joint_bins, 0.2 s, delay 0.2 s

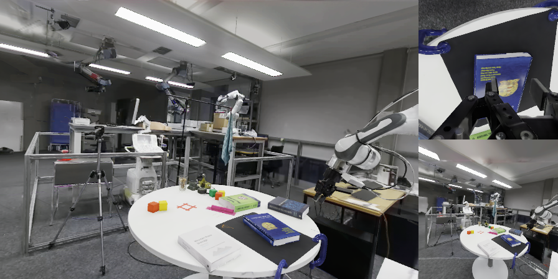R joints 2 -24 -26 -157 13 146 -18, 412 -121 251, 29 20 -94, 21 94 26, 45. Camera 64 945 563, 74 -67 -7, -67 -74 8

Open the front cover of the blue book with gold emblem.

142 146 113 137 162 127 100 134
